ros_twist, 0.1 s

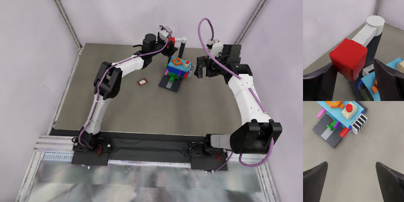R 350 -258 241, 72 27 -64, 33 -94 -3, 86. L 560 -105 211, 64 -76 -6, -76 -64 1, 64. Camera -192 -1 869, 49 1 -87, 4 -100 2

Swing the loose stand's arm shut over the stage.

right_twist: {linear: {x: 0.000, y: 0.000, z: 0.000}, angular: {x: 0.00, y: 0.00, z: 0.00}}
right_gripper: {position: 0.086}
left_twist: {linear: {x: -0.011, y: -0.004, z: -0.018}, angular: {x: 0.01, y: 0.05, z: 0.03}}
left_gripper: {position: 0.064}
